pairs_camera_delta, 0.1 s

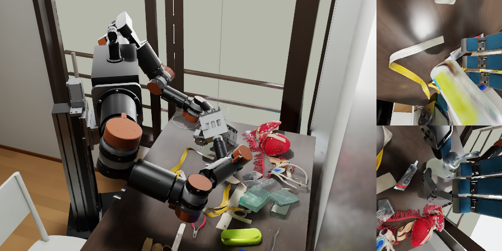R 89 41 1896, 18 49 85, -36 84 -40, 14, tips -98 -68 134, -93 -102 130, -60 -105 115, -35 -122 112. L 89 84 2013, -58 81 9, 78 58 -25, 46, tips -101 58 140, -107 127 140, -74 134 135, -43 141 126. Camera 1316, 0 -83 -56

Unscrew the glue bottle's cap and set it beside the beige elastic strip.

R: position x=+8 y=+16 z=-6 rotation rx=-0.7 ry=+10.3 rz=+9.8 grip=-1 thumb thumb_x=+0 thumb_y=+0 thumb_z=+0 index index_x=+0 index_y=+0 index_z=+0 middle middle_x=+0 middle_y=+0 middle_z=+0 ring ring_x=+0 ring_y=+0 ring_z=+0 | L: position x=+3 y=-2 z=-2 rotation rx=-0.7 ry=-0.9 rz=-2.0 grip=-1 thumb thumb_x=+0 thumb_y=+0 thumb_z=+0 index index_x=+0 index_y=+0 index_z=+0 middle middle_x=+0 middle_y=+0 middle_z=+0 ring ring_x=+0 ring_y=-1 ring_z=+0
